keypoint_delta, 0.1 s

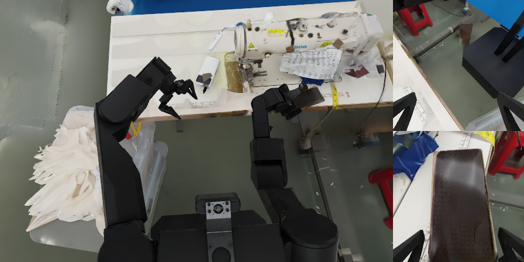R 375 1087 558, 65 71 26, 37 0 -93, 87. L -54 988 495, 62 65 -45, -59 0 -81, 99. Camera 1108, -2 93 37, 100 2 0

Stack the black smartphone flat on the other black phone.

R496487497500500505504499497 L500500500497500496503500504
